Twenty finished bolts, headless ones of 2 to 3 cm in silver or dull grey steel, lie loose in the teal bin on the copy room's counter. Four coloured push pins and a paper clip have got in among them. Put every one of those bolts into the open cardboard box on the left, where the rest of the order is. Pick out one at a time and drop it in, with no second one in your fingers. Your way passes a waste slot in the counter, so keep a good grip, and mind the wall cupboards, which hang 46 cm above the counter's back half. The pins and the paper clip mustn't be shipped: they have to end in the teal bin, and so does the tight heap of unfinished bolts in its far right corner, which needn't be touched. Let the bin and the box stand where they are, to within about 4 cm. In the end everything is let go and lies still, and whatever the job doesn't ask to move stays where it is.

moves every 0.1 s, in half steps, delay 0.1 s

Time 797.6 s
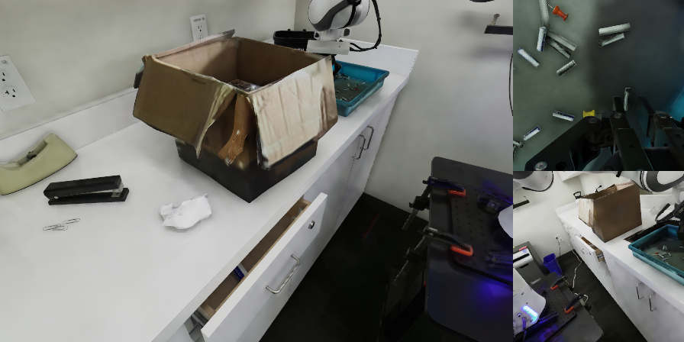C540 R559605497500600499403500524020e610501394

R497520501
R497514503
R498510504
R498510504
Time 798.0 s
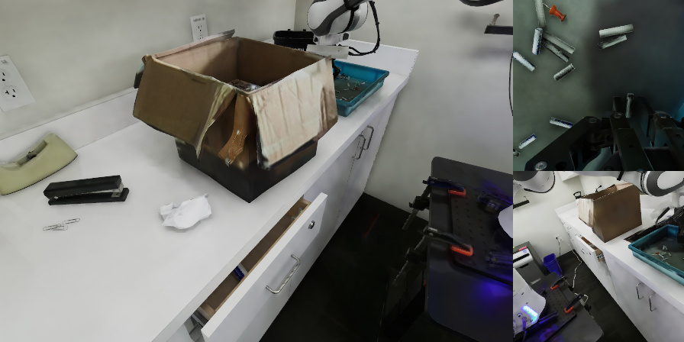C540 R559608497500600499403501525020e609503395

R499510502502500501480
R499510502502500501480
R499510502500500500483
R503510499500500500493
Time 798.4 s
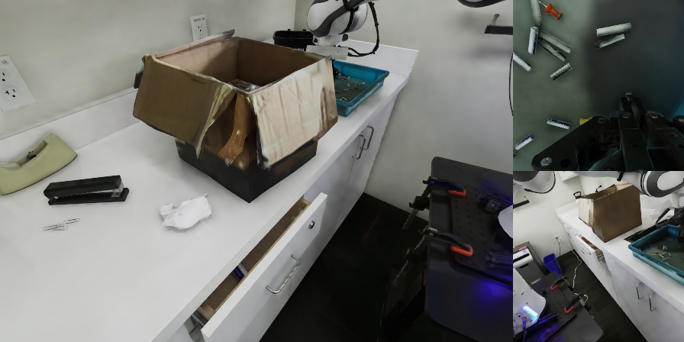C540 R559608497500600500403500525006e609503395

R503492497500500500495
R505476494500500500495
R504434482500500500495
R502394468
R496352441
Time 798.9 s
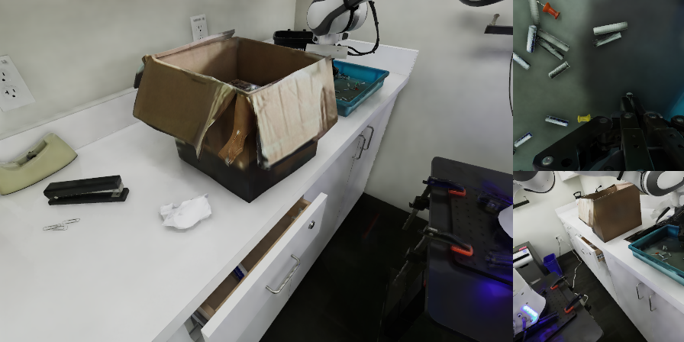C540 R558606497499600501403499525005e610501394

R496328414
R492326388496498494495
R491334372496498494495
R488350360496500494495
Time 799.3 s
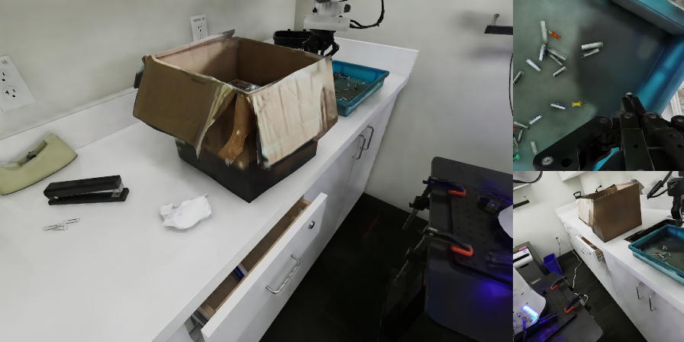C540 R552582490498600501403497524005e612491386

R485364356496500494495
R481376350496500494495
R478384351496500494495
R473394349498500495495
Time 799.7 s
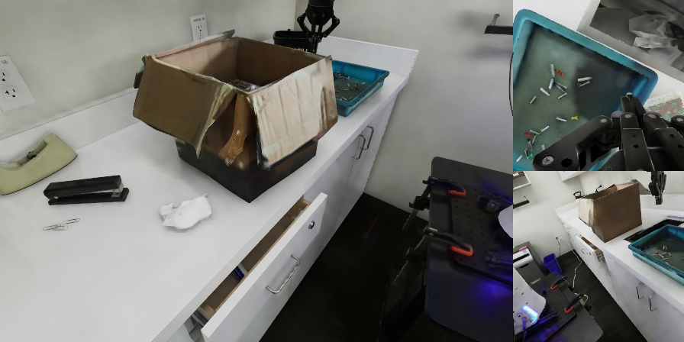C540 R544561472498600500403498524005e617480375

R468400349498500495495
R461412346498500495495
R456420343499500493495
R450434345501500494495
